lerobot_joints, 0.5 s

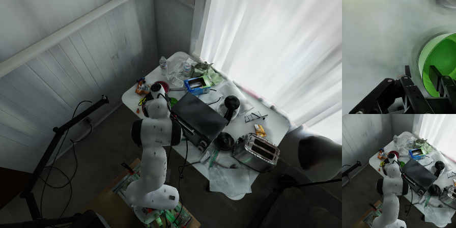R joints 37 31 5 -113 -23 149 155, 493 414 46, 18 -4 -98, 98 -8 19, 35. Camera 40 -86 1268, 32 32 -89, 70 -72 0
{"j1.pos": 36.6, "j2.pos": 30.6, "j3.pos": 5.0, "j4.pos": -112.6, "j5.pos": -22.6, "j6.pos": 149.0, "j7.pos": 155.1, "grip.pos": 40}

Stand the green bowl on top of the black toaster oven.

{"j1.pos": 39.3, "j2.pos": 30.9, "j3.pos": 1.9, "j4.pos": -113.0, "j5.pos": -20.4, "j6.pos": 151.7, "j7.pos": 153.7, "grip.pos": 36}
